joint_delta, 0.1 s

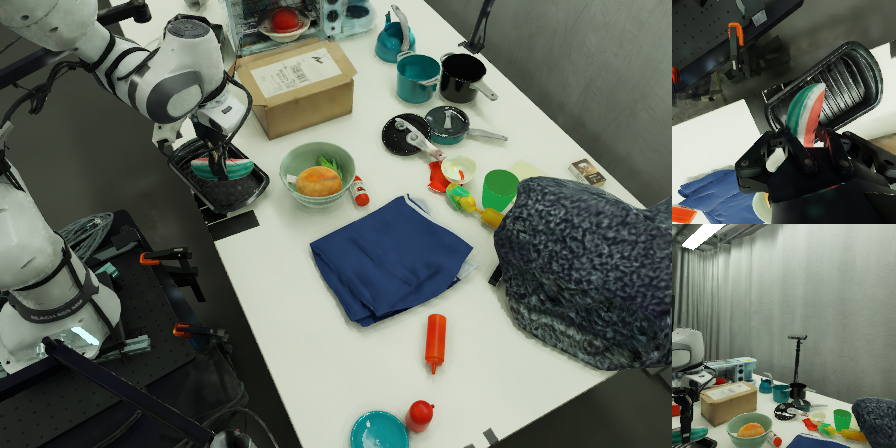R joints 12 -3 15 -156 2 153 45, 354 183 88, -1 0 -100, 33 94 0, 46. Camera 255 -604 929, 25 53 -81, 91 -42 0

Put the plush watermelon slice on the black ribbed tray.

R500563496496444575572461
